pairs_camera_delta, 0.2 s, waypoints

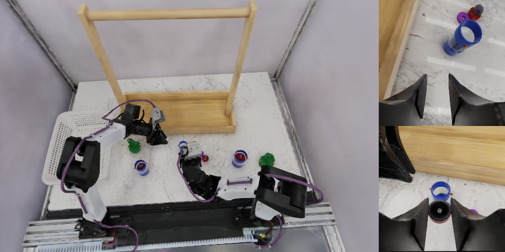R -14 103 905, -26 -74 62, 97 -21 15, 31. L -111 57 995, 88 17 45, 23 68 -70, 30. Camera 965, -1 -50 -87

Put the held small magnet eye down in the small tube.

R: position x=+1 y=+1 z=+0 rotation rx=+5.4 ry=+1.8 rz=-0.1 grip=-31 | L: position x=+2 y=+18 z=+12 rotation rx=-3.6 ry=+2.1 rz=+0.0 grip=+1
